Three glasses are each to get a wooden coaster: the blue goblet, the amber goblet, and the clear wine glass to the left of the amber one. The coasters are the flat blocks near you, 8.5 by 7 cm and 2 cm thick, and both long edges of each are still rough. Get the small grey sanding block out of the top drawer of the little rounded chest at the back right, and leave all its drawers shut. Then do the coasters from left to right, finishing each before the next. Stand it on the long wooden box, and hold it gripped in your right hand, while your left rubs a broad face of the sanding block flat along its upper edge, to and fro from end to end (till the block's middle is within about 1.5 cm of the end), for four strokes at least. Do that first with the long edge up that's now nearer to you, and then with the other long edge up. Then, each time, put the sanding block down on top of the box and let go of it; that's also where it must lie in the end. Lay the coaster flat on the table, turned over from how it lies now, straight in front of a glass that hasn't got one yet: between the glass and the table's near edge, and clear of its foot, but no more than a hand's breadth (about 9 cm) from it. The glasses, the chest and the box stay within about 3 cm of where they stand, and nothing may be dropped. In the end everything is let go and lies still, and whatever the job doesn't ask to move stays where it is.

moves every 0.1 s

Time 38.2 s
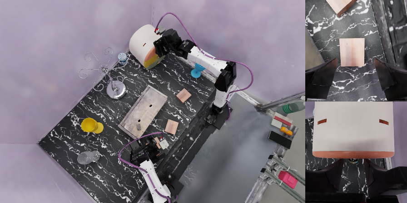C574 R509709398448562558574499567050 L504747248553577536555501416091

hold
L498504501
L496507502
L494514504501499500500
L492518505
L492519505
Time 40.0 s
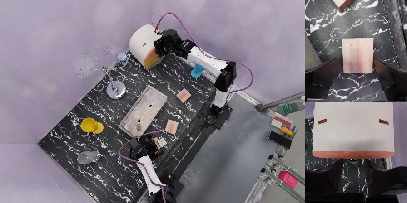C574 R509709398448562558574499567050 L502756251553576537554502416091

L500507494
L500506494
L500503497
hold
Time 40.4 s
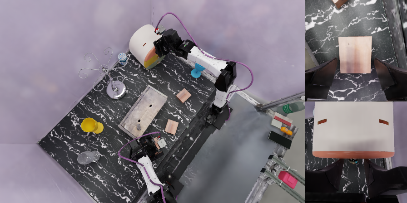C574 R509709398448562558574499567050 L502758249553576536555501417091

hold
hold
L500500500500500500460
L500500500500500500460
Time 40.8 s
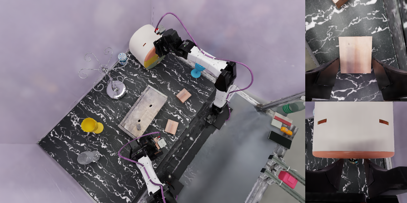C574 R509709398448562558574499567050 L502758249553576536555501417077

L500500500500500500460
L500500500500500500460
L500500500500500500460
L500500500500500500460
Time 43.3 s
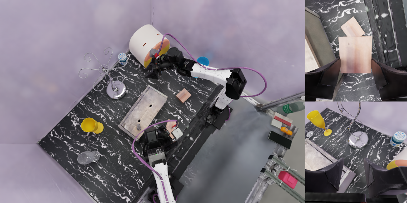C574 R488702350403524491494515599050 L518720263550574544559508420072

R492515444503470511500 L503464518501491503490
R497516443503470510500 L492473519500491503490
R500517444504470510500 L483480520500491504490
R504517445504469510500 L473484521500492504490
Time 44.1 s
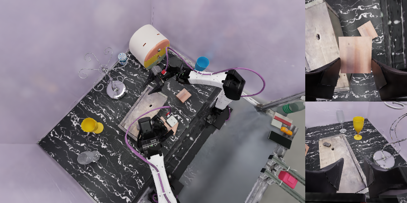C574 R490699322418504444443497582050 L508711275543575550567510427072

R521523450505470507500 L465484522504497505490
R518522459504475505500 L466484522504497505490
R516524467503480503500 L467483522504497505490
R510525478515487515500 L469484521504497504490
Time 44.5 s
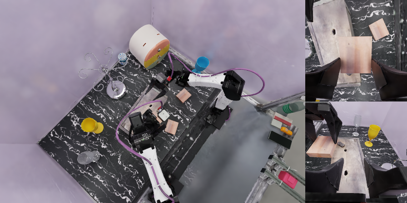C574 R494697311432500427428484567050 L498708282539575553570513430072

R506527486524492525500 L471484519504498504490
R503526491527495529500 L476486515503498504490
R501521493528497531500 L481487513503499503490
R501515494527498530500 L485488511503499503490
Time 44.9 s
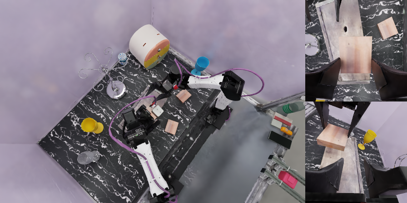C574 R495701310435500424434450556050 L491706286537575555571515431072

R502513494525498527500 L486488510503499503490
R502512494521498523500 L487489509503499502490
R502513494518499520500 L488489508502499502490
R502516494513499514500 L490490507502499502490
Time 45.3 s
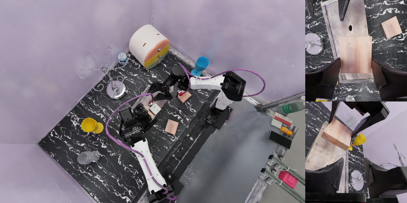C574 R495699310435500424451424542050 L488705288536575555571516432072

R502518493519499521500 L491490507503499502490
R502516494527499530500 L491490506503499502490
R502517494530499533500 L491489507503499502490
R501516494537499542500 L492489506503499502490
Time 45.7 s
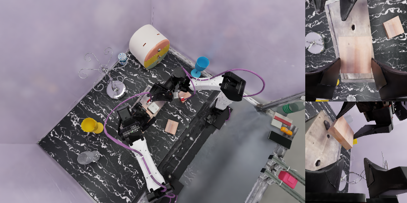C574 R496699309436499423476405521050 L486705290535575556572516432072

R501515495543499550500 L495490505503499502490
R501517495533499538500 L497492503
R500522495521500522500 L497491503
R499525495509500507500 L497491503
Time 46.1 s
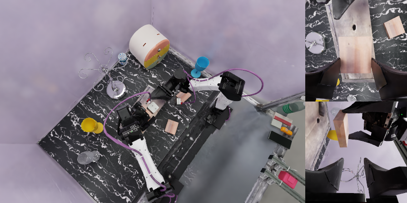C574 R496697309436498423514401490050 L485705290535575556572517433072

R499526495503499500500 L497491503
R499527496500499496500 L497492503
R498529496498499493500 L497493502
R498527496498500492500 L498496501
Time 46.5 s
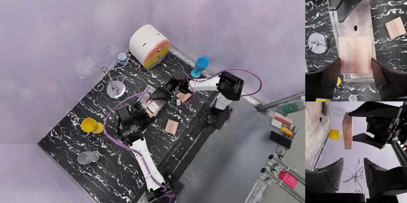C574 R496699308436499423519403486050 L485703290535574557572518433072

R499518497498500494500 L498498500
R499509499499500496500
R499504502
R499502502
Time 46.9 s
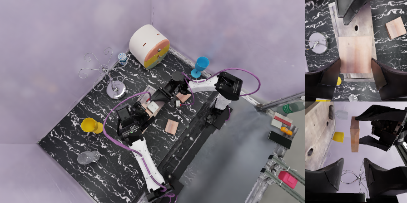C574 R496703307437501422515402487050 L485703291534574558572519433072

R499501502
R499499502
R499498502
R499498502
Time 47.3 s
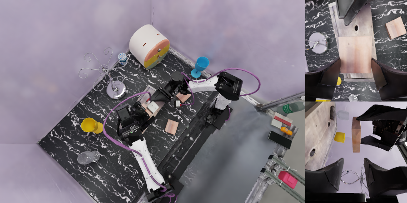C574 R496704307437501422513402488050 L485703291534574558572519433072

R499497502
R499497502
R499497502
R499497502
R499497501
R499497501
R499497500
R499497500
R499498500
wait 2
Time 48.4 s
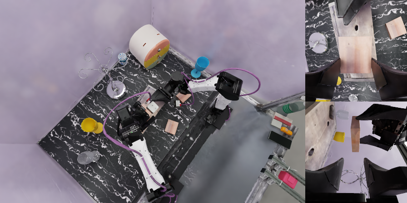C574 R496703307437501422514402487050 L485703291534574558572519433072

hold
R498499496
R495499493
R488499485500501500500
R484499477
R485501477
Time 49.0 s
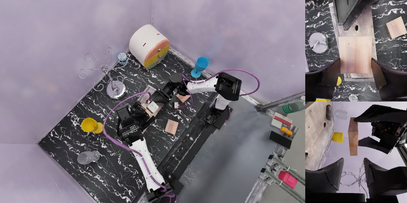C574 R493702303437501422515402487050 L485703291534574558572519433072

R486502480
R488503486
R488503487500502499500
R490503487
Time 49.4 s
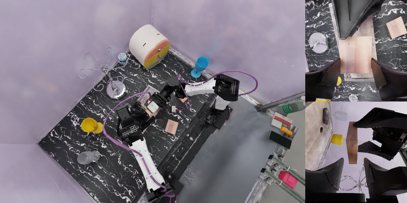C574 R489702299436501423514402487050 L485703291534574558572519433072

R492502489
R493502491
R494501491
R494502490
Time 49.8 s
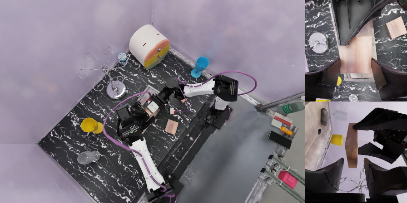C574 R487702297435501424514402487050 L485703291534574558572519433072

R494502488
R496502490
R497502493
R499502496
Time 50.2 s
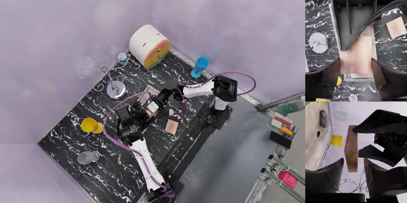C574 R486702295435501424514402487050 L485703291534574558572519433072

R499502496
R500502496
R500502496
R500501496
R500501497
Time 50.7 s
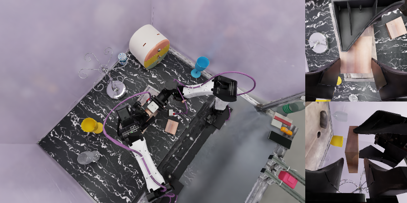C574 R486703295435502424513402487050 L485703291534574558572519433072

hold
hold
hold
hold
R500499500500501500460
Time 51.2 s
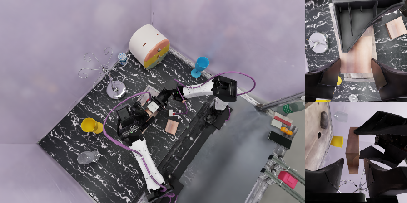C574 R486703295436502423513402486050 L485703291534574558572519433072

R500499500500501500460
R500499500500501500460
R501499500500500500480
R501499499500500500479
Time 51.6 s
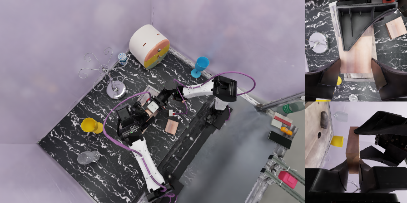C574 R486703295435502424513402486021 L485703291534574558572519433072

R501499500500500500479
L500500500500500500519
L500500500500500500519
L500500500500500500519
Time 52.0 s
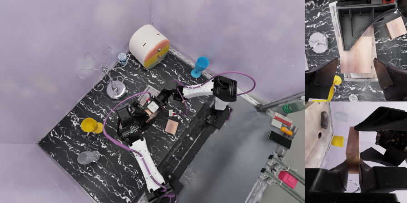C574 R486703295435502424513402486021 L485703291534574558572519433089

hold
R501498500
R501498499
R501498499
R501498500 L498495496
R501498500 L495489491
R501498499 L491480483501499499500
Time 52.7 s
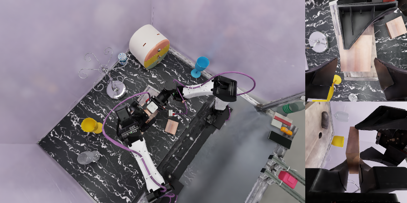C574 R486703295435502424512402487021 L483702290533574558573519434090

R501498499 L488470476503498498500
R501498500 L492476477508494495500
R501498500 L499485481512492492500
R501498500485500483490 L507498488516490490500
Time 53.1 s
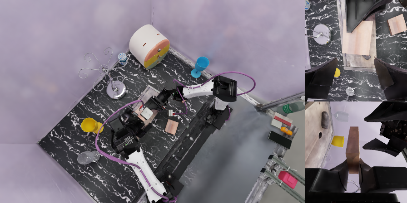C574 R486703295435502424512402487021 L479698281529571564578521442090

R501498500469501465490 L507504499520487488500
R501498499456501449490 L502506508523485488500
R501496499448501439490 L498503512525484488500
R500496500444501435490 L495499515526484489500
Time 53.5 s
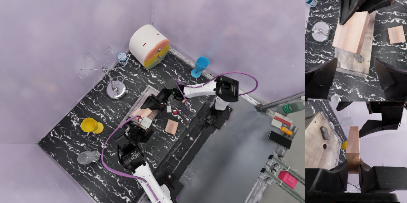C574 R485702295435501424474406521021 L481704277524557578589520458090

R500499500442501431490 L495496514527484489500
R502504500441500428490 L495495513527484490500
R503505500440500426490 L495495512527483490500
R504511503452502443490 L494493511527483490500
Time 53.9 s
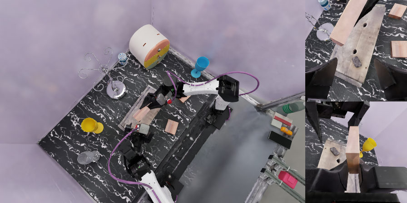C574 R485699294435500424433453558021 L482709276514539591596517478090

R504520505465504459490 L492492510526482490500
R505533509475508474490 L490492509526481491500
R504538512481512485490 L489491508524481492500
R502536514486513490490 L490488507521485494500
